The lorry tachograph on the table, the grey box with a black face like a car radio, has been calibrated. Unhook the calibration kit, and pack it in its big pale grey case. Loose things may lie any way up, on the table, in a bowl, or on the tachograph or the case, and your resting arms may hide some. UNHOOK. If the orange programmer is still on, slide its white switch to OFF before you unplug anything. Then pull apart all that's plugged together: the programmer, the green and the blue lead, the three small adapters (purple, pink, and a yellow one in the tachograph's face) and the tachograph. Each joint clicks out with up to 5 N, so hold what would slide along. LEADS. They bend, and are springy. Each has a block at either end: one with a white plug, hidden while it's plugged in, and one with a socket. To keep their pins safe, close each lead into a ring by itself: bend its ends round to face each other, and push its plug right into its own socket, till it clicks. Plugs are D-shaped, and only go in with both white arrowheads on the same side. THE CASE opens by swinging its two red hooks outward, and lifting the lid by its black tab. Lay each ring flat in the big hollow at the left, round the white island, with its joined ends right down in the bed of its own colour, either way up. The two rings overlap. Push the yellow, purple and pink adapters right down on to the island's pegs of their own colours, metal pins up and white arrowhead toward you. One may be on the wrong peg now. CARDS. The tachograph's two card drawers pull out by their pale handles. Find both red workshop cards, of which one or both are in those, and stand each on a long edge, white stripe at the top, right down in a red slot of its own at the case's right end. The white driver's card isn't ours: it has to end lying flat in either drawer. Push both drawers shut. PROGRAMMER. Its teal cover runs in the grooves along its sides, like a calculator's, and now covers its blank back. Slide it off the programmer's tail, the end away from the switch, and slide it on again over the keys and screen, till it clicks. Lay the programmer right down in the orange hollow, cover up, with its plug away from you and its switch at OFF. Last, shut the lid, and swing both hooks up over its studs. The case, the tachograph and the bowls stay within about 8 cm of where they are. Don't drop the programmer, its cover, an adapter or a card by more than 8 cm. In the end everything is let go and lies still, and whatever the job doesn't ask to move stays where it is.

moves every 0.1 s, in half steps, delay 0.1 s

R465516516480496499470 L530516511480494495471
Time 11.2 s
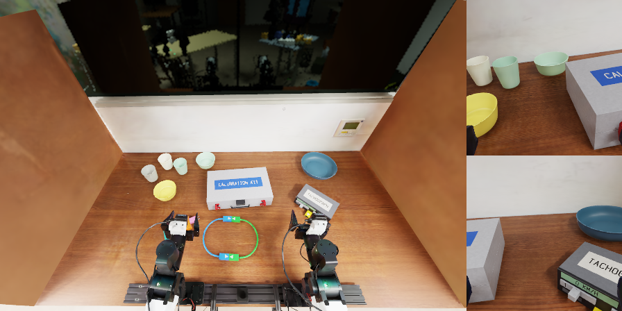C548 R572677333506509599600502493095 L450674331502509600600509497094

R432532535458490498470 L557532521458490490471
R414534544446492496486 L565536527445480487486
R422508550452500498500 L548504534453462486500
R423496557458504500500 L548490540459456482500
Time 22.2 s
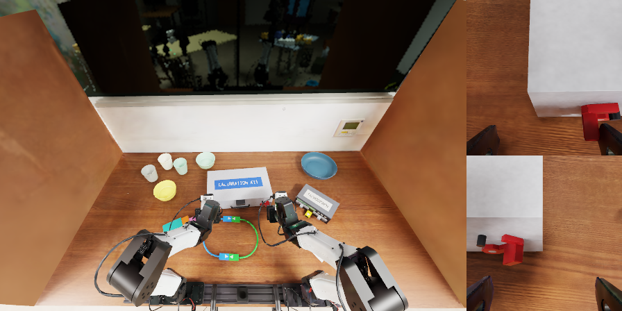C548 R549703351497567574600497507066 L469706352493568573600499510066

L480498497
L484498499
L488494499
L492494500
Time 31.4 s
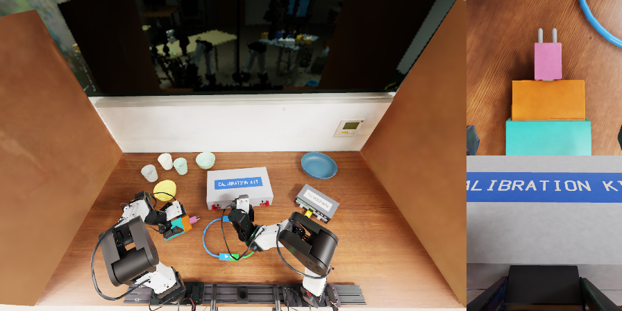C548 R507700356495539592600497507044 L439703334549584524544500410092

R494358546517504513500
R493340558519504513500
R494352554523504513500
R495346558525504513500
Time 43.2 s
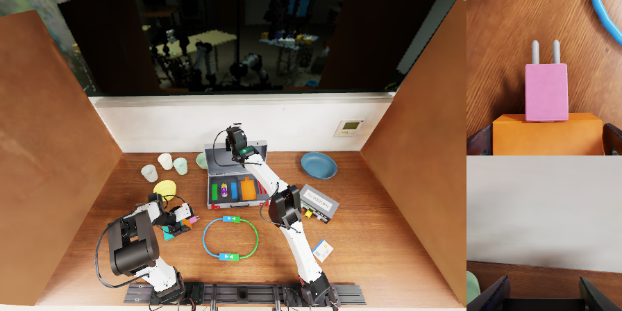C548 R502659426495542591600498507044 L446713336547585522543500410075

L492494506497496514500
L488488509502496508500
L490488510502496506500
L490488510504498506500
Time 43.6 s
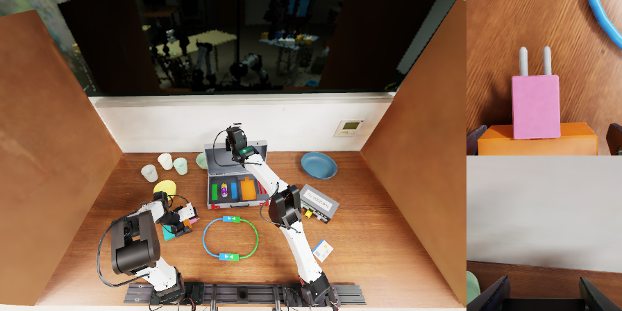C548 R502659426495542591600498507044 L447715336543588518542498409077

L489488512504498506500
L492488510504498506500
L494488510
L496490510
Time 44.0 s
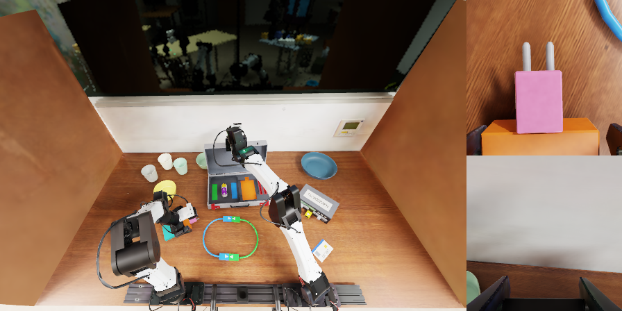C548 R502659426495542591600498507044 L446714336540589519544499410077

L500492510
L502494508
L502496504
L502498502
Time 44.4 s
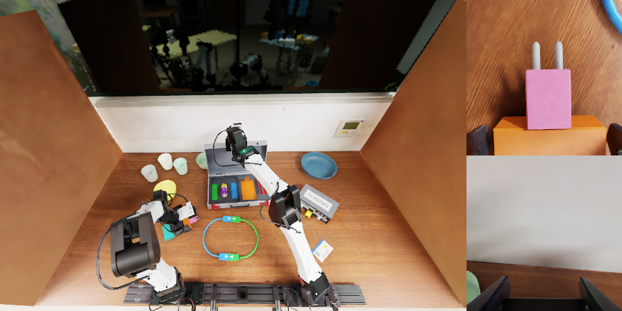C548 R502659426495542591600498507044 L446713337539590520544501410077

hold
hold
L502498500502502498460
L502498500502502498460
L502498502502502498460
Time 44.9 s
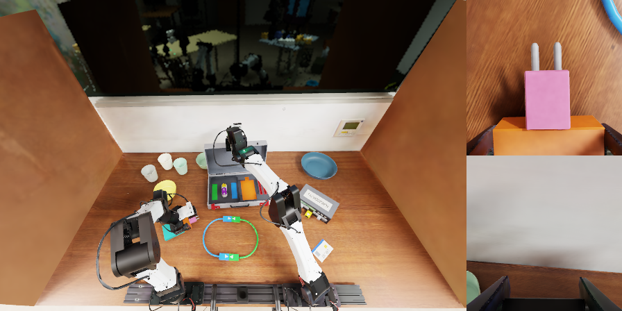C548 R502659426495542591600498507044 L446713337539590520544501410064

L502498502502500498460
L502498502502500498460
hold
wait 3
R500500500500500500522
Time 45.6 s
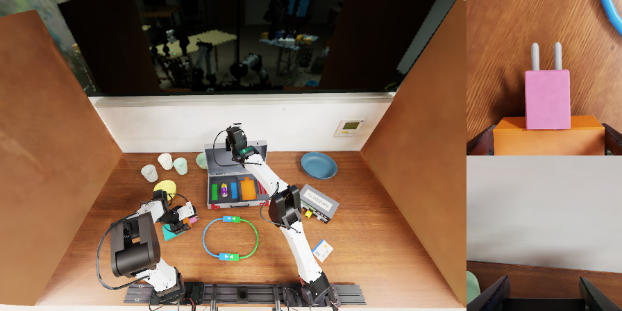C548 R502659426495542591600498507044 L446713337540589520544501410064

R500500500500500500522
R498500498500502506512
R494500496499504512500
R492500496499504512500
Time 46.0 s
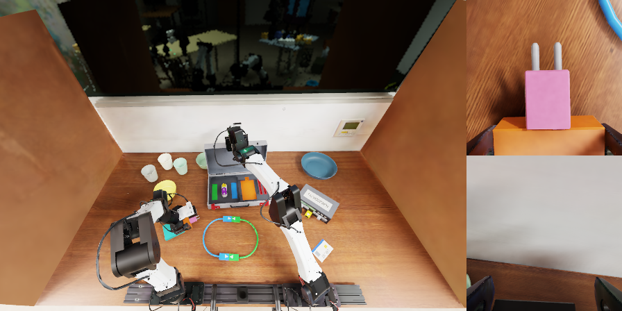C548 R503659427495542591599492509065 L446713337540589521544501410064

R492500496499504512500
R493490470498504510500 L500482498
R496480446498502508500 L500462498
R498462420492500508500 L498444504502500500490
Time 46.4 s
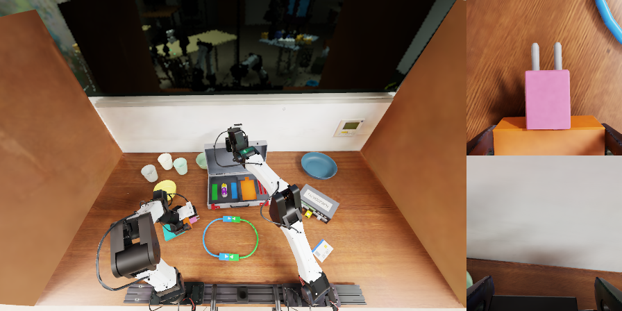C548 R503661426495543590600496507065 L447712336541589519544499410064

R488454403486498507500 L493434520506500498490
R471452385471494515500 L497434532507496484490
R462454370461492522500 L500436536507492472490
R452464368459490530500 L502442542508488460490
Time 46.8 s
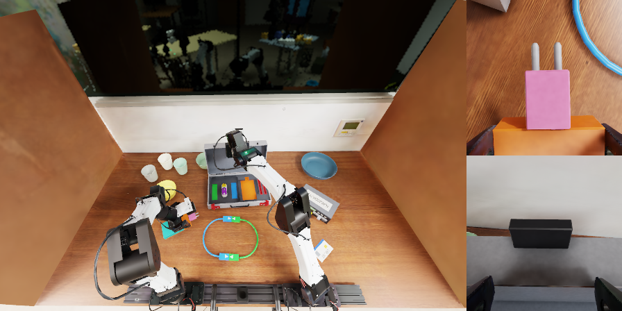C548 R503662410495558581600497508065 L447702337545587519544497410064

R444460373460490536500 L506452544506486452490
R444470373460492538500 L510458545502486448490
R444480375460492538500 L512458543502486446490
R446500375458492536500 L512454545505486444490
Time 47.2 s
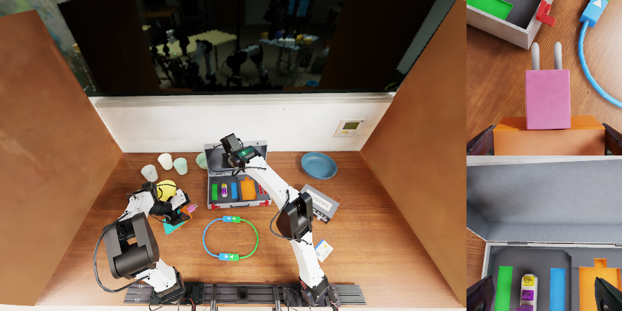C548 R496665389485577561599511511065 L448694342562575524549488414064

R450528372454490532500 L510452545505486444490
R454550376453490528500 L510450546505484442490
R456562378453490526500 L510450546507484442490
R455564384457490526500 L508448546505484440490
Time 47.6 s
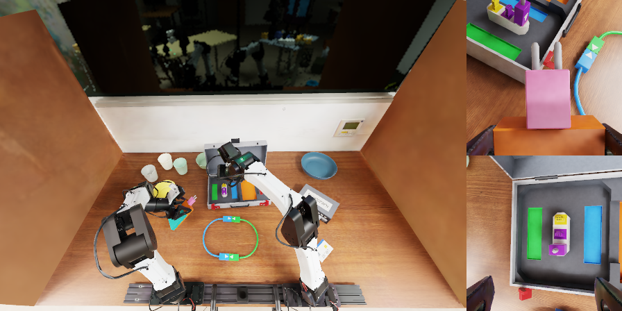C548 R490674371473588540596526509065 L449687347577557530550476417064

R455562388459492526500 L508446546503482440490
R468528420473494521500 L502460538504486456490
R478494453485496515500 L499474526503490472490
R487470479497498512500 L493486518499492482490
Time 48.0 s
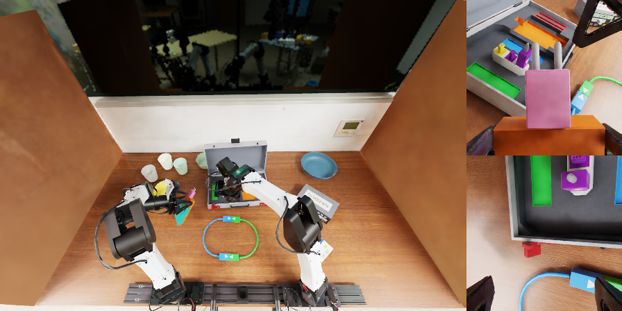C548 R486688356465592520594535505065 L450681352586537536548467419064

R491466488502498510500 L491494514497494486490
R492468490504498508500 L491498512496494490490
R494468490504498506500 L491500512496494490490
R496474492504498504500 L494502508496496494490
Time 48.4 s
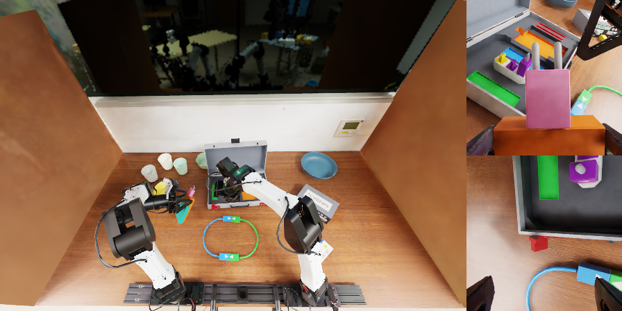C548 R484686355462591519592538504065 L450680353587533537548465419064

R496486492 L496500508
R498500494 L498500504
R500506498
R500506498
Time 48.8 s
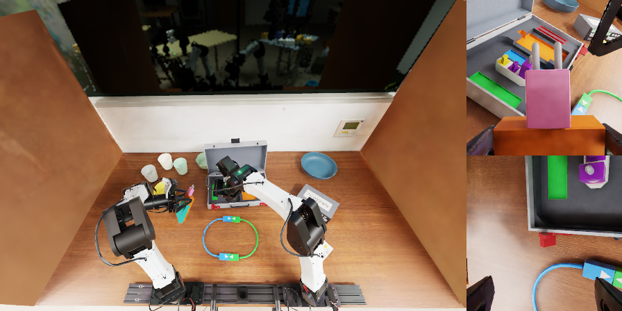C548 R484683354460589520592540506065 L449680354587532538548463421064

R500504500
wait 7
R507510516515502483485
R513516531530504465485
R518522547542506450493
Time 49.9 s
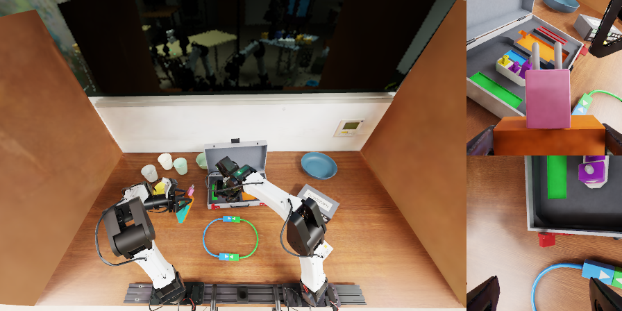C548 R484683354463590522593537506055 L449680354587532538548463421064

R523526561549508440500
R527538571547510442500
R529544575544510448500
R523548573532508463500
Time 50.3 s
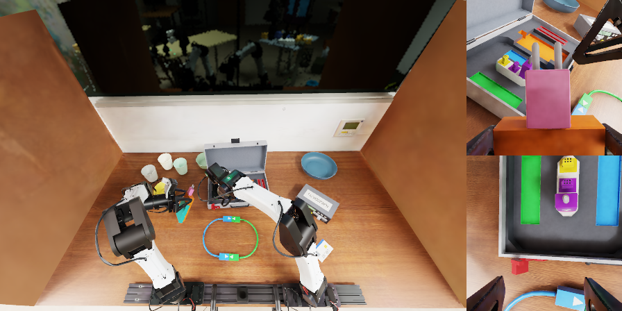C548 R485688359485590541599512510051 L449680354587532538548463421064

R517552567521506477500
R512540547513504485500
R513526531507502488500
R513516521504502490500
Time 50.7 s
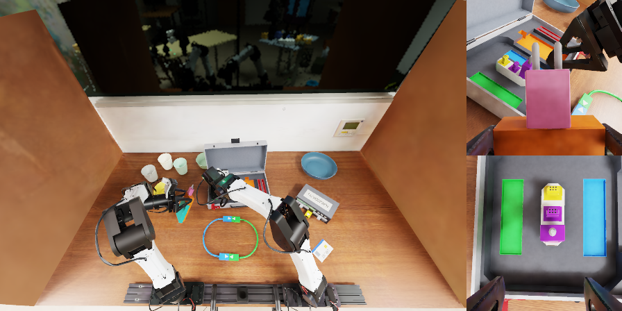C548 R486694366494587550600502509051 L449680354587532538548463421064

R509514518504502492500
R509514518504502492500
R509514518504502492500
R507514514502502494500
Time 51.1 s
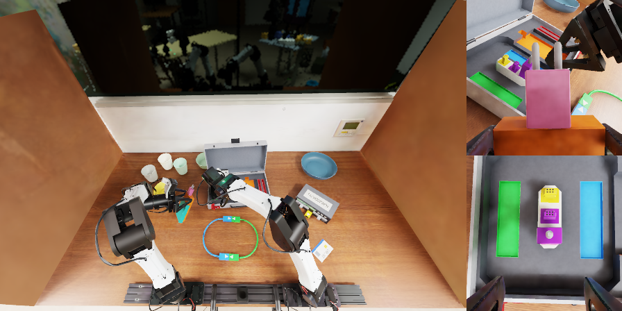C548 R486694367496586551600500509051 L449680354587532538548463421064

R505506512
R504498510
R502492510
R500492506
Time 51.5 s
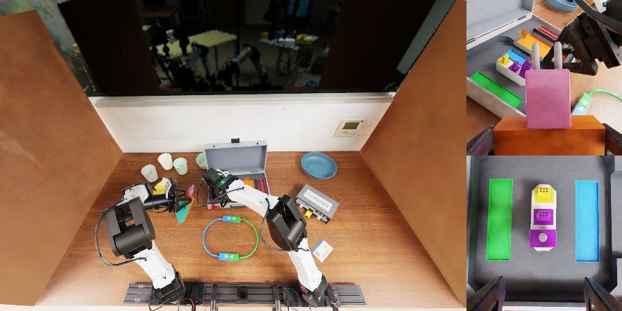C548 R487696367498586551600497509051 L449680354587532538548463421064

R498494504
hold
hold
hold
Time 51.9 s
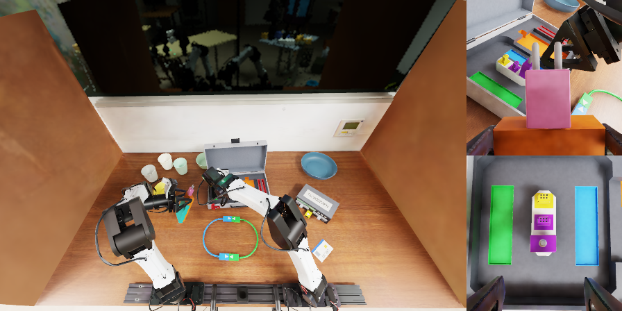C548 R487695368498586552600498509051 L449680354587532538548463421064

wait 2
R498514510
R497528524
R497538528
R499538522
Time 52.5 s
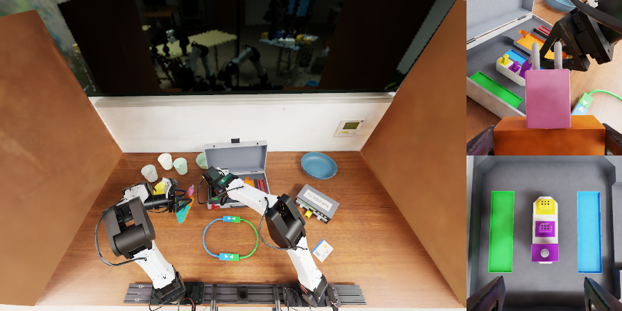C548 R487698371498585552600498508051 L449680354587532538548463421064

R495530516
R494514510
R494510508
R494512506
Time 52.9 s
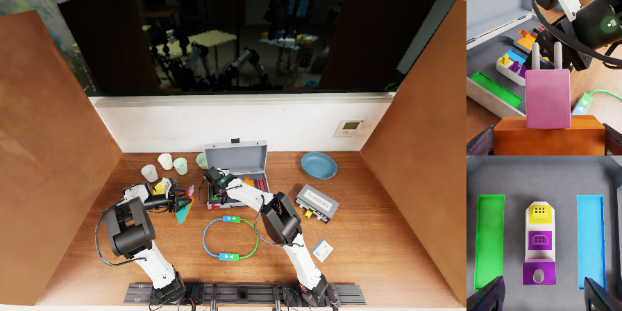C548 R487702374499586552600496507051 L449680354587532538548463421064

R494516506
R494520506
R494520506
R494518504
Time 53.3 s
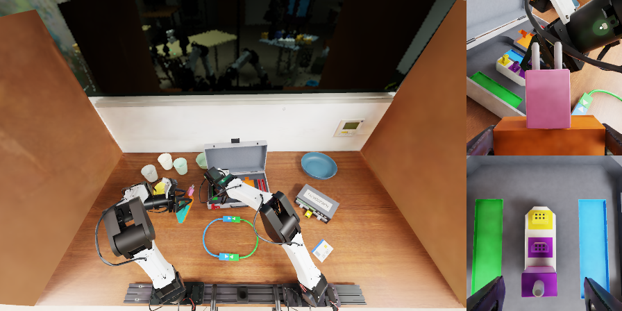C548 R487704376499585552600497507051 L449680354587532538548463421064

R494510502
R494506500
R492502498
R494502498
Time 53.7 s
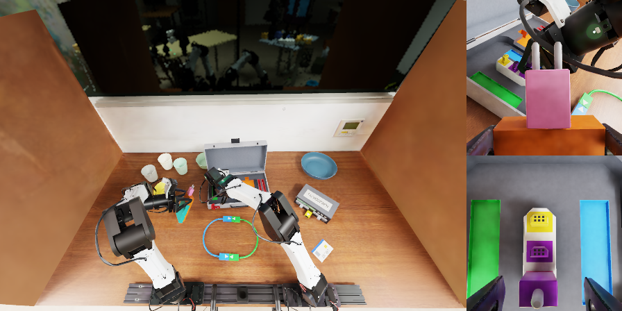C548 R487706376499585552600496508051 L449680354587532538548463421064

R494504498
R494504498
R494504498
R496502498
hold
